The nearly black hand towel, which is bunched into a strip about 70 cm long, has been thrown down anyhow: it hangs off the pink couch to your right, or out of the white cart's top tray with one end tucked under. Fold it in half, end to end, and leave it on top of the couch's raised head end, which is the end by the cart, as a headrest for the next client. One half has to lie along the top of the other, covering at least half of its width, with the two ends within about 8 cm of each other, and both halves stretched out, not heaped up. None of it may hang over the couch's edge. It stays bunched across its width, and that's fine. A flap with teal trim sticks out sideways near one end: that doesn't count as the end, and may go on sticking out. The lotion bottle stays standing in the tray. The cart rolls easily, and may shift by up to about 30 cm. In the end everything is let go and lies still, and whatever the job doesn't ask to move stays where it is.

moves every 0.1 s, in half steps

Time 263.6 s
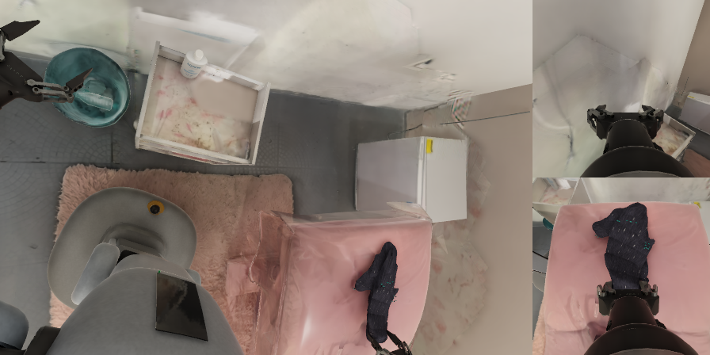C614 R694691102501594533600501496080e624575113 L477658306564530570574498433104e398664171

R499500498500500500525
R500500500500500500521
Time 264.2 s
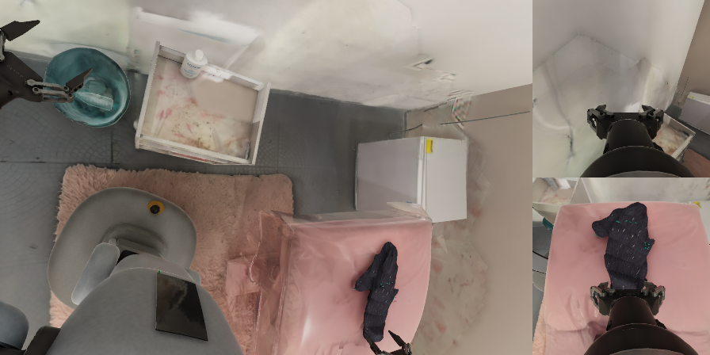C614 R694691101501595533600501496102e624575113 L477658306564530570574498433104e398664171

hold
R501484496
R499468490
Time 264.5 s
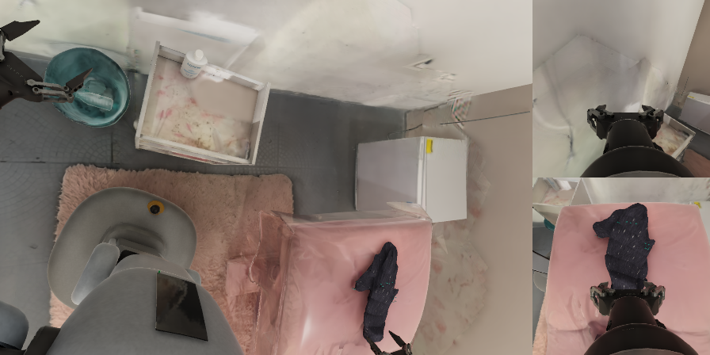C614 R694689101500594533600501496102e624574112 L477658306564530570574498433104e398664171

R502438479
R501418473
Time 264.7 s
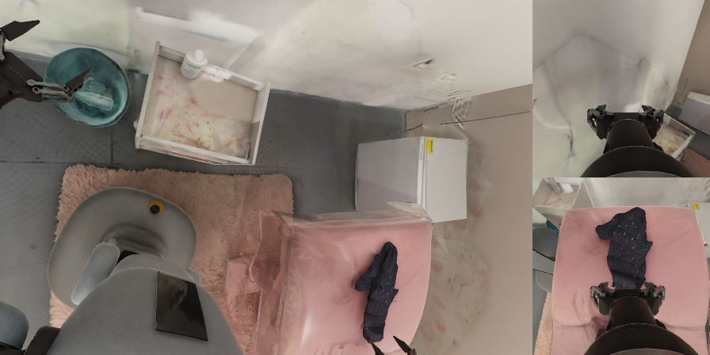C614 R694682099500594533600502496102e622571112 L477658306564530570574498433104e398664171

R498398484
R489392497
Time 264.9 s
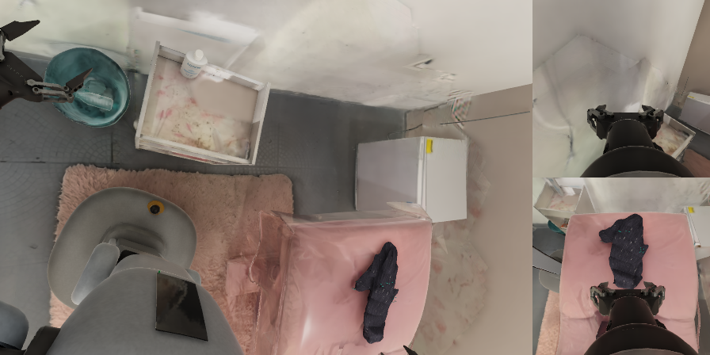C614 R694671097501595533600501496102e619566112 L477658306564530570574498433104e398664171

R482400516e454432490
R476412526e454438492
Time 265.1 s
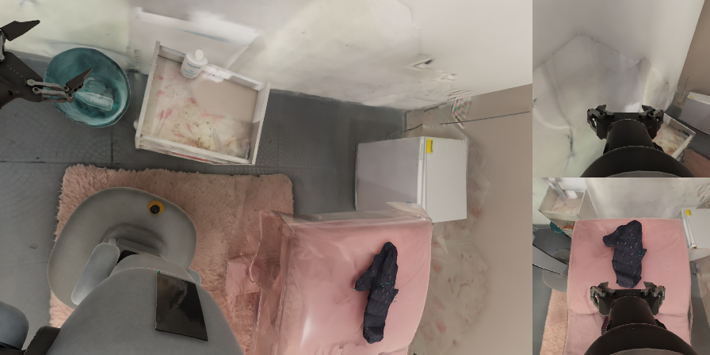C614 R692661098501595532600500496102e615559111 L477658306564530570574498433104e398664171

R481436528
R486458516
